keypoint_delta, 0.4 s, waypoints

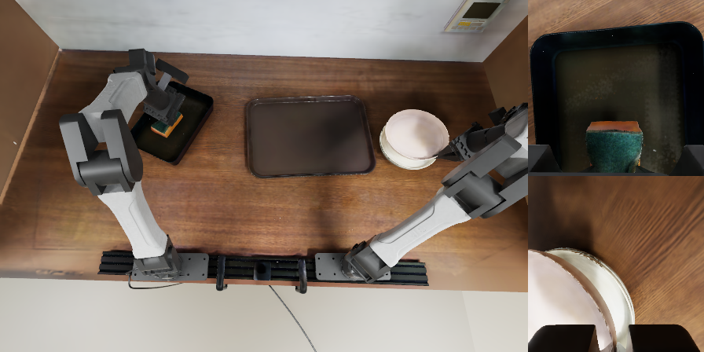R 521 733 342, -15 95 28, 53 32 -78, 2. L -304 750 467, 8 94 33, 87 9 -49, 39. Camera 808, 1 94 35, 100 -1 0

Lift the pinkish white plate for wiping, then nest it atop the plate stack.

R500522495494502490488499497 L499527503501499495510502494
